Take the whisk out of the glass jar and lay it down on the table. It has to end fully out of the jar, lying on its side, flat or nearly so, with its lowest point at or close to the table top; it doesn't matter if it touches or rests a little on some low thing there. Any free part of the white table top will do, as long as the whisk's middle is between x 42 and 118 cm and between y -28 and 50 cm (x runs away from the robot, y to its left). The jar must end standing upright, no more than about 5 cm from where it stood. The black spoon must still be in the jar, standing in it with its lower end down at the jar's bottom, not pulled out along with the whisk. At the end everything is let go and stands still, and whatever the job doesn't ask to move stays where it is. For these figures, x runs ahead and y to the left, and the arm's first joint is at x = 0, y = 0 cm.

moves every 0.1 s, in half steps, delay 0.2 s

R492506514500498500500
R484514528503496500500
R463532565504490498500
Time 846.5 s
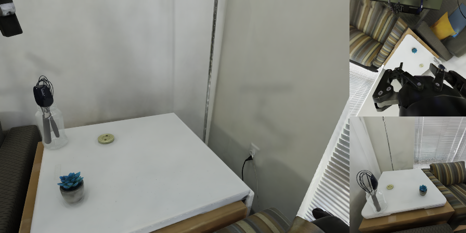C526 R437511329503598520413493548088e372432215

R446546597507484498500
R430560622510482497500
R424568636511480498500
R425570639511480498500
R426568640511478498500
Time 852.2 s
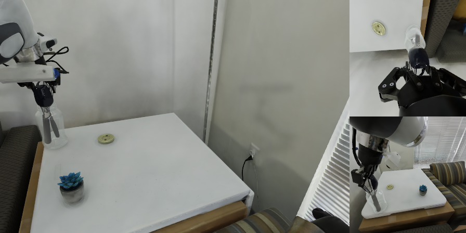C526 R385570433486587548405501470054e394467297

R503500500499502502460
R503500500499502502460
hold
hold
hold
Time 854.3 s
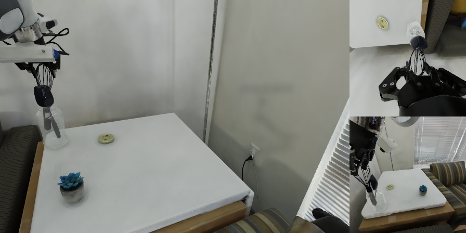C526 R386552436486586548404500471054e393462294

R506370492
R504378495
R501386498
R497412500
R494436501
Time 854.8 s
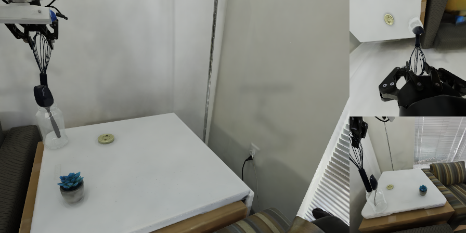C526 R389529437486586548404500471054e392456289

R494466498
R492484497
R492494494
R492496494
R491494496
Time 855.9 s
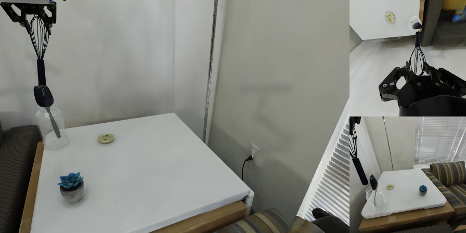C526 R388521438485587548404500471054e392455288

R500498497
hold
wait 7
R491498506500496493490
R482494514501492486490
R472492524500480470490
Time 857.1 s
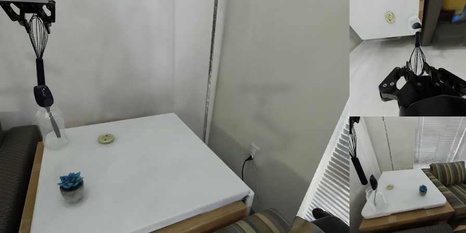C526 R387521438486587548405501470054e391455288

R469488534499472459490
R485498536497466450490
R502510537497460445490
R525528529494456442490
R544540521492454441490
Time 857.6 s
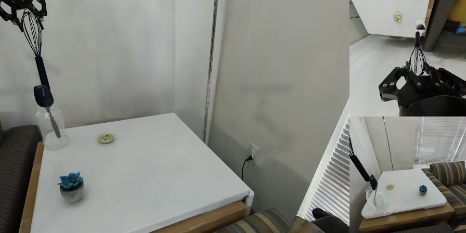C526 R383519439500590544413522456054e387456290

R561550509488454440490
R568556499486454439490
R578564486482452441490
R581572476481452443490
R589582465478452443490
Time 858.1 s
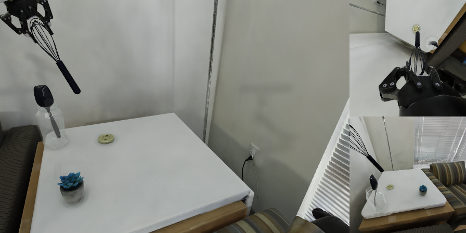C526 R394527438523589540441545433054e385458292

R593588460477452445490
R598594454474452445490
R600598448473452447490
R600604445470454450490
R598608444471456453490
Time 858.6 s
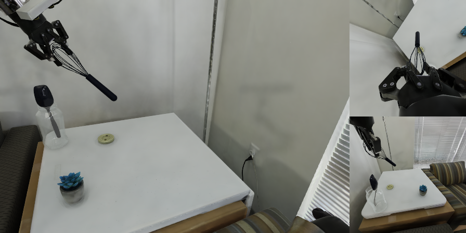C526 R416546428547582532481545413054e386459293

R594614446470460457490
R590620451470462460490
R584626456471464463490
R580630460471464465490
R574636466471468468490
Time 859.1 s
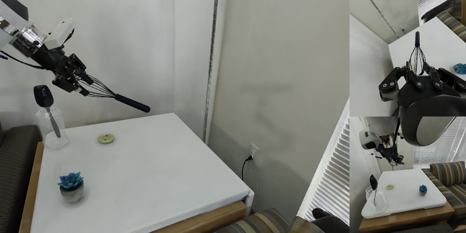C526 R437567414563572527510528404054e388463295

R571642469473472472490
R561644476477476475490
R553644483480478480490
R540636497485480484490
R531628509490484487490
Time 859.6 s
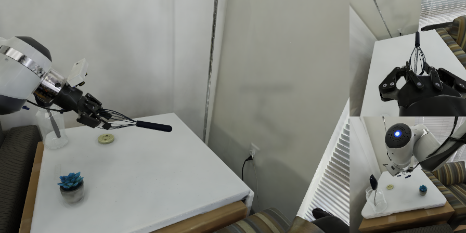C526 R451590404572566523524508403054e389472301

R518616519494486491490
R511606526498488493490
R503588530501488496490
R497572530501490498490
R494556531503490500490
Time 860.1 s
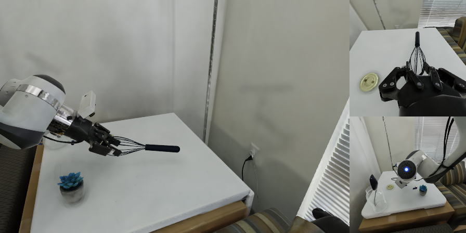C526 R457609400575563522528500404054e390485307

R493546530503490500490
R492534527503492500490
R491526526502492501490
R492520524502492501490
R490518523502492501490
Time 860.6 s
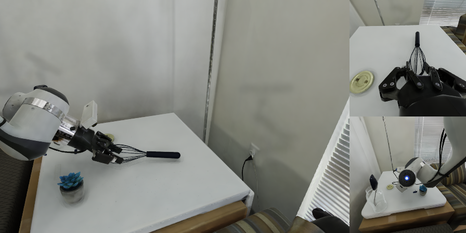C526 R458615401575562523529500404054e390491309

R491518521502492501490
R490518520502492501490
R492518517502494501490
R494512511
R498506506
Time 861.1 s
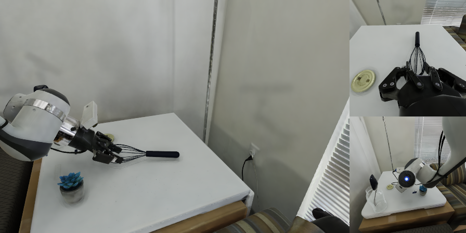C526 R457617403574562525531500405054e390493309

hold
hold
hold
R500496497500500500534
R500494497500500500534
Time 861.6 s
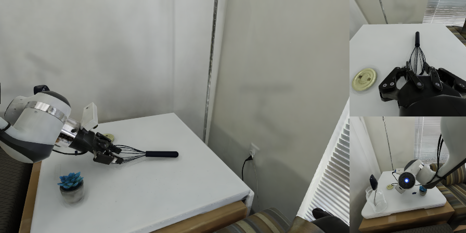C526 R457618405574562526532501405054e389494310

R498488496500500500534
R495484496499502502527
R490466493499502502519
R484450491499502502510
R478424483
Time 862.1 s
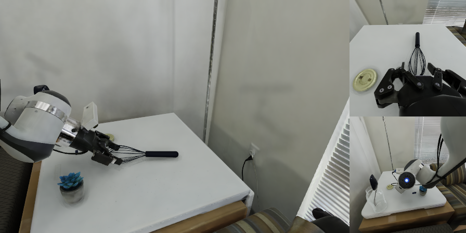C526 R457616405574561527533502406087e389493309

R472404474
R471394465494502501500
R470390460492502501500
R477410455490502500500
R481432453490504500500
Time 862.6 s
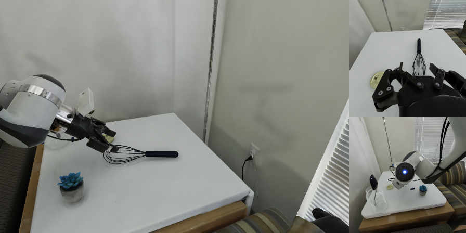C526 R453602408574561530534505406088e387485307

R485462454490504500500
R490482457490504500500
R492492461490504500500
R493496467490504500500
R493494470490504500500
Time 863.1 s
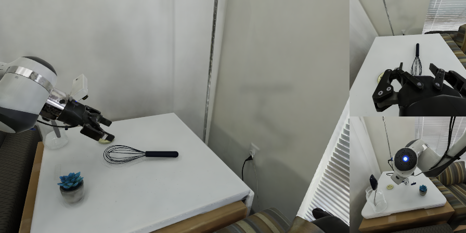C526 R452594406574561530534505406088e386476304

R493492472493504500500
R493492477494504501500
R493494482
R496496489
R498498496
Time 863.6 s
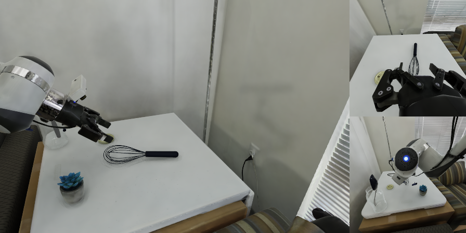C526 R451594403574561527533501406088e386475303

hold
R502504501
R503504502
R503504502
R502502504
R502502504
R502502504
R502502504
R502502504
R502502504
R502502504
R501502506
R501502506
R501502506
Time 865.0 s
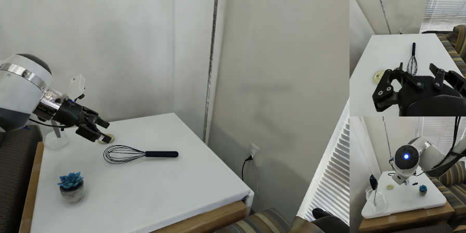C526 R451593402574562526532501405088e386473302

R501502506
R501502506
R500504503
R500504503
hold
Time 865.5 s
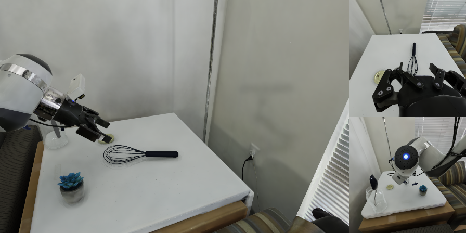C526 R451593402574562526532501405088e386474303

done
